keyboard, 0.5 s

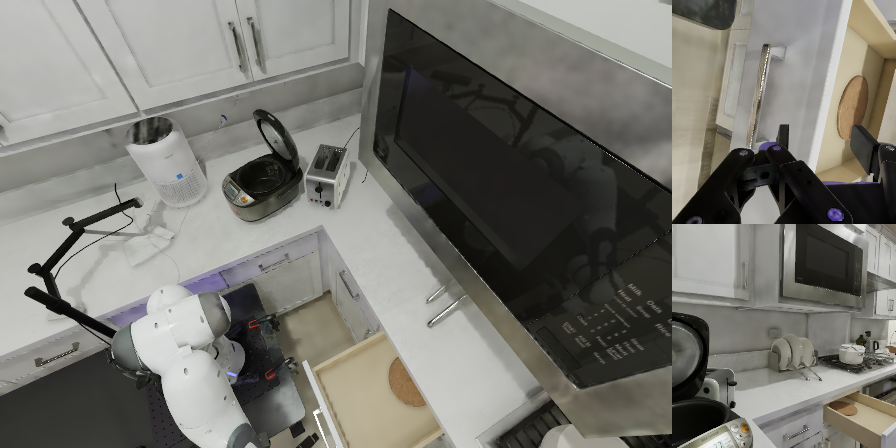R -85 1170 23, 53 68 51, 50 -73 46, 52. Camera 1136, 0 81 59, 100 1 0

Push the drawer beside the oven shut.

> d3 f62 w1 i1 q2 l1 z31
